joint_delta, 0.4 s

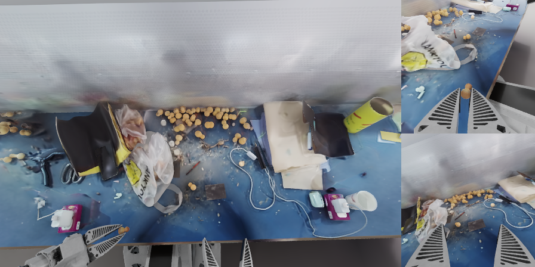R joints -155 2 9 -167 25 -30 -3, 105 -238 161, 92 4 -40, -8 -96 -27, 119. L joints 100 69 -4 -139 -47 53 -27, 144 122 65, 32 -56 -76, -87 -50 0, 21. Base. Camera 174 -167 786, 43 -2 -90, -4 -100 0

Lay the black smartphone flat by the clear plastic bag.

R650407416491466316449492 L700470300525581388375499 B500500500
